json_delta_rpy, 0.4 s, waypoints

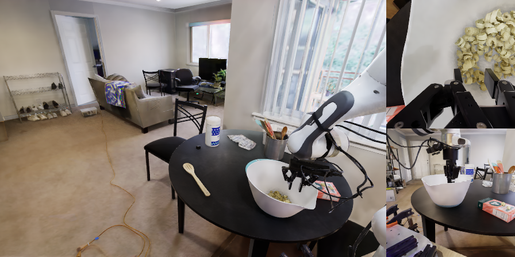R 385 -91 137, -1 0 -100, 62 78 -1, 34. Camera -98 523 706, 87 -26 -41, -29 -96 1

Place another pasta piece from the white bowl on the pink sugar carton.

{"arm": {"position": {"x": 5.6, "y": 6.0, "z": -18.0}, "rotation": {"roll": 0.1, "pitch": 0.0, "yaw": -1.7}, "grip": 0.40}}
